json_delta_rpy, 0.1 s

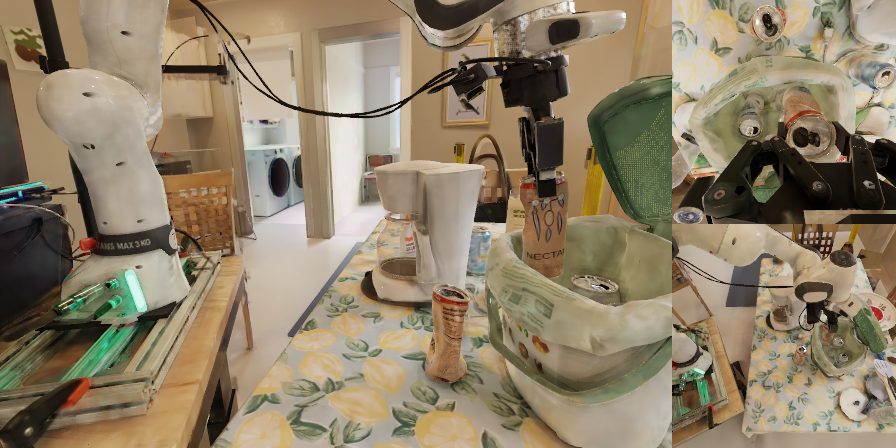R 631 -187 300, 17 -1 -99, 44 90 6, 59. Camera 285 -620 384, 11 96 -25, 99 -13 -5

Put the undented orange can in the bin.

{"arm": {"position": {"x": 0.6, "y": 0.0, "z": -14.4}, "grip": 0.66}}
